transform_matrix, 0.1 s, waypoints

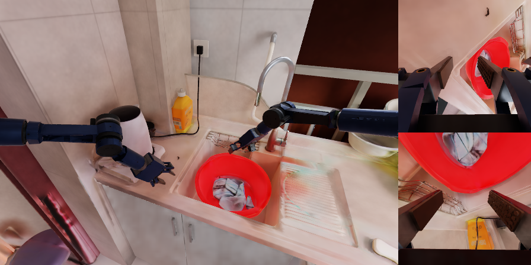R 701 -171 276, 37 37 -85, -53 84 13, 72. L 531 131 278, 44 -31 -84, 44 -74 50, 43. Base. Camera 15 -1 868, 81 1 -58, 0 -100 -1
right matrix: -0.760 -0.534 0.372 0.701 -0.409 0.836 0.365 -0.171 -0.506 0.125 -0.854 0.276; gripper: 0.072
left matrix: 0.785 0.440 0.436 0.531 0.590 -0.745 -0.311 0.131 0.188 0.502 -0.844 0.278; gripper: 0.043
base: 0.000 0.000 0.000

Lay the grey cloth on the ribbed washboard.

right matrix: -0.762 -0.533 0.368 0.701 -0.407 0.836 0.369 -0.170 -0.505 0.131 -0.853 0.277; gripper: 0.073
left matrix: 0.786 0.437 0.437 0.531 0.589 -0.744 -0.315 0.131 0.188 0.505 -0.842 0.277; gripper: 0.045
base: -0.001 0.000 0.018
